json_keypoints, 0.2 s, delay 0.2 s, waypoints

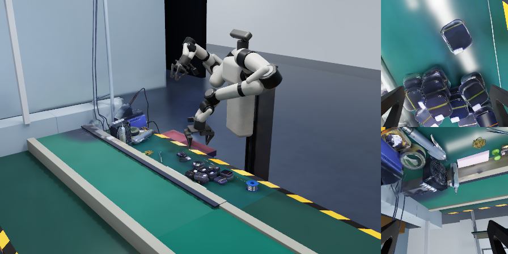R 279 -248 372, 56 4 -83, 0 100 5, 89. L 300 189 139, 1 -14 -99, -100 -3 -1, 87. Camera 900 1768 842, -31 -89 -34, -94 33 0
{"right": {"points": [211.3, -252.6, 470.9, 278.7, -302.3, 369.2, 278.9, -193.6, 374.5]}, "left": {"points": [298.0, 206.0, 257.4, 246.3, 187.2, 138.1, 352.9, 190.7, 139.1]}}

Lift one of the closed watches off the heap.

{"left": {"points": [287.7, 280.9, 224.3, 253.1, 226.4, 112.6, 346.6, 244.5, 115.4]}}
